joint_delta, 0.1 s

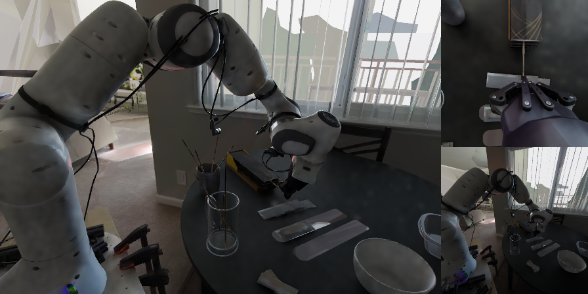R joints 3 46 -10 -96 42 135 63, 678 -3 50, 7 36 -93, 99 -15 2, 0. Camera 52 -504 562, 51 76 -39, 83 -56 1

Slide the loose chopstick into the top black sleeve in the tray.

R566497458494442516584499
